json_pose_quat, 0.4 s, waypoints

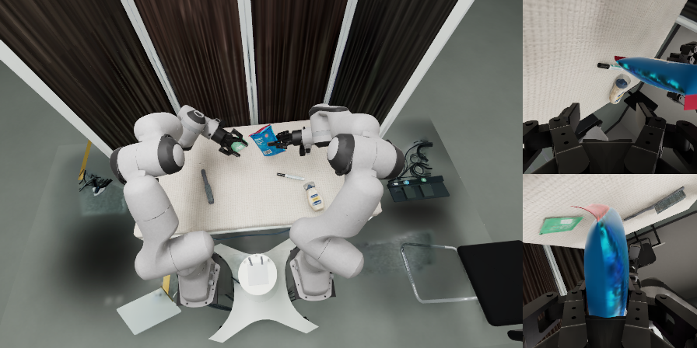R 555 -109 173, 10 95 -28, -91 20 37, 34. L 527 40 158, -37 -79 -49, 34 -61 72, 62. Camera -180 -47 1235, 47 0 -89, -5 -100 -2
{"right": {"position": [0.555, -0.109, 0.173], "rotation": [0.357, -0.409, 0.689, 0.480], "gripper": 0.034}, "left": {"position": [0.527, 0.040, 0.158], "rotation": [0.437, 0.861, 0.073, -0.250], "gripper": 0.062}}

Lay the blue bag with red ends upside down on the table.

{"right": {"position": [0.504, -0.089, 0.184], "rotation": [0.487, -0.521, 0.545, 0.441]}, "left": {"position": [0.481, 0.070, 0.162], "rotation": [0.566, 0.731, 0.180, -0.336]}}
